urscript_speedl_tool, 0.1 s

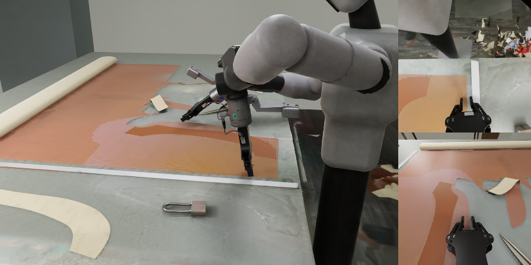R -58 497 1344, -77 63 15, 19 0 98, 22. L 138 498 924, 19 98 -4, -15 -1 -99, 22. Camera 522, 0 39 92, 100 1 0

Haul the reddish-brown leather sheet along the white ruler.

speedl(in_tool([0.004, -0.002, -0.009, 0.01, -0.01, -0.04]), a=5) # right
rq_move(141) # right
speedl(in_tool([0.000, 0.000, -0.011, -0.01, -0.04, 0.00]), a=5) # left
rq_move(139) # left
